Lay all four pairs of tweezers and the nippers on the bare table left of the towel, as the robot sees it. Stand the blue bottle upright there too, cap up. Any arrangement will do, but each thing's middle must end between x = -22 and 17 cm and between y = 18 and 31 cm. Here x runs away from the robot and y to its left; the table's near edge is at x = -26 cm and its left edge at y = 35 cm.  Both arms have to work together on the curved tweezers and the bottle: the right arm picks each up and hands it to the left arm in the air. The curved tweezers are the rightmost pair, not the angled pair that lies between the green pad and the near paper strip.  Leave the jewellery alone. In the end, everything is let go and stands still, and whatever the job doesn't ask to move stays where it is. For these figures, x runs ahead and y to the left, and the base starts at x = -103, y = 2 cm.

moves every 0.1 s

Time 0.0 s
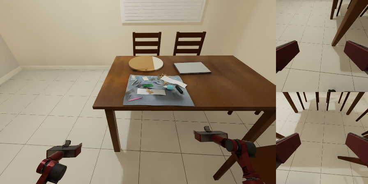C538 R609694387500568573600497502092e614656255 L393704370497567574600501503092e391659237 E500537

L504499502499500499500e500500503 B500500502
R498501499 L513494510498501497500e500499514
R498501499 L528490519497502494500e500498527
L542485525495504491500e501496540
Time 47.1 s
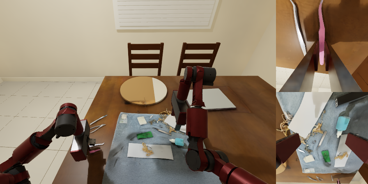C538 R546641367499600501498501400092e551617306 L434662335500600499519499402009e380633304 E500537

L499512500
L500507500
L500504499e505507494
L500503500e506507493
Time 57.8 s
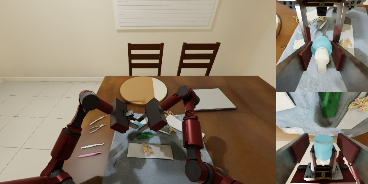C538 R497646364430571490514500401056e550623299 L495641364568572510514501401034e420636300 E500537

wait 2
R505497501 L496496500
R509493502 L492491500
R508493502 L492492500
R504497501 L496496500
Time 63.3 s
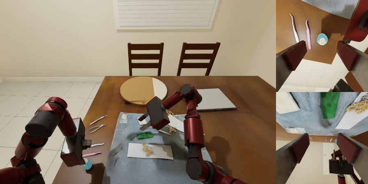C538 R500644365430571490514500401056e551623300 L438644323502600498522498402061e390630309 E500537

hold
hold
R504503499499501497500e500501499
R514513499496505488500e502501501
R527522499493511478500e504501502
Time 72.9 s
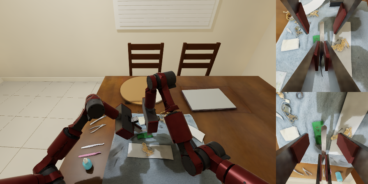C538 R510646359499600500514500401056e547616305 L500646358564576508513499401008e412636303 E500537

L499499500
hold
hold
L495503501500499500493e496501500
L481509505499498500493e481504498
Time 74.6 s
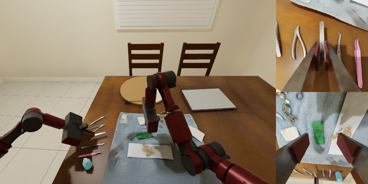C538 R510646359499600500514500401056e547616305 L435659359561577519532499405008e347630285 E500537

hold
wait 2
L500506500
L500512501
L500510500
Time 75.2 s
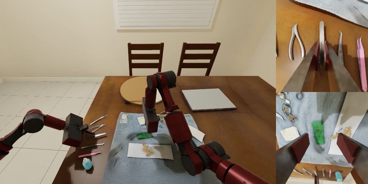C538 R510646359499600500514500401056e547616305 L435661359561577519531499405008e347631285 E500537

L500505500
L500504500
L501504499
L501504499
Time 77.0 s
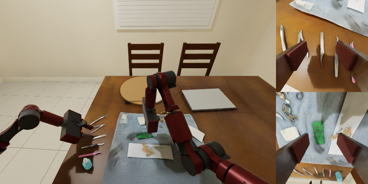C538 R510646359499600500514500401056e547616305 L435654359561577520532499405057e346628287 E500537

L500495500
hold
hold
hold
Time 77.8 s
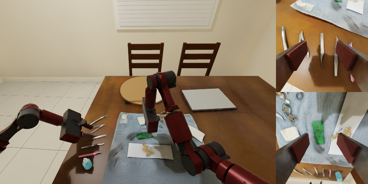C538 R510646359499600500514500401056e547616305 L435653359561577520532499405057e346628288 E500537

hold
hold
hold
hold
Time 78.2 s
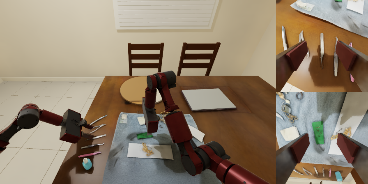C538 R510646359499600500514500401056e547616305 L435653359561577520532499405057e346628288 E500537

hold
hold
hold
hold
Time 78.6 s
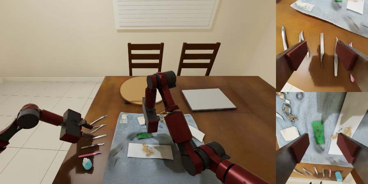C538 R510646359499600500514500401056e547616305 L435653359561577520532499405057e346628288 E500537

done
